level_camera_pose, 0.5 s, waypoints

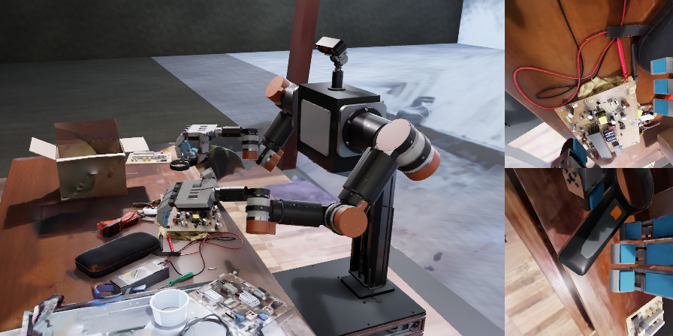R -265 716 2065, -5 100 0, 76 4 -65, 24, tips -101 -62 138, -103 -116 138, -64 -112 121, -36 -123 113. L -179 705 1541, 21 87 46, -93 32 -19, 124, tips -103 41 146, -145 186 137, -116 205 135, -85 217 135. Base. Head 0 40. Camera 838, 0 34 94, 100 0 0
R434679766495600500576504435024t500500500i500500500m500500500r500500500 L455676635521587546407532481124t500500500i500500500m500500500r500500500 B500500500 E500500

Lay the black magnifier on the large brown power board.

R444683714488599498598512486021t500499499 L455676635521587545407532481124 B500500501
